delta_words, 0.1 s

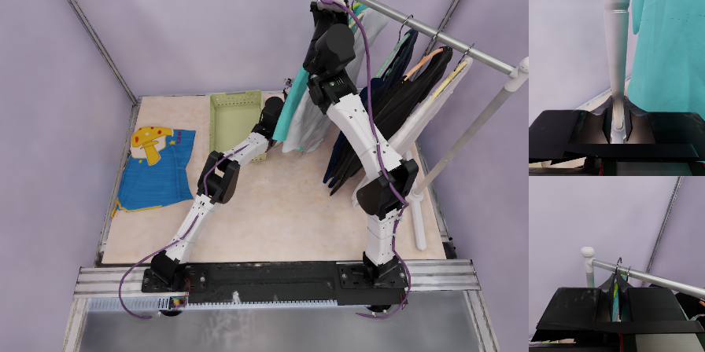R 170 401 677, 34 -37 86, 91 -10 -40, 6. L 137 792 761, 68 -15 72, 73 0 -69, 20. Camera 937, -3 88 47, 100 3 0

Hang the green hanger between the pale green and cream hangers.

R left 10 up 20 near 19 tipright 1 close 6 L tipaway 0 close 20
